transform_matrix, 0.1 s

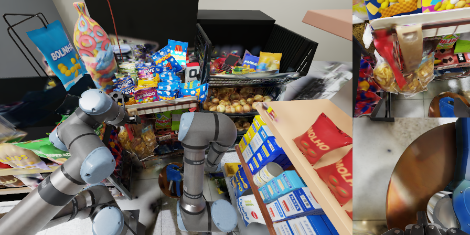R 328 -137 294, -18 6 -98, -2 100 6, 1. L 372 178 878, 48 0 -88, 0 -100 0, 88. Camera -93 -39 1404, 68 -4 -73, -6 -100 -1
right matrix: -0.983 -0.018 -0.183 0.328 -0.030 0.998 0.059 -0.137 0.181 0.063 -0.981 0.294; gripper: 0.001
left matrix: 0.879 0.000 0.478 0.372 -0.001 -1.000 0.002 0.178 0.478 -0.003 -0.879 0.878; gripper: 0.088

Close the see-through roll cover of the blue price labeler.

right matrix: -0.983 -0.020 -0.184 0.327 -0.032 0.998 0.061 -0.137 0.183 0.066 -0.981 0.306; gripper: 0.000
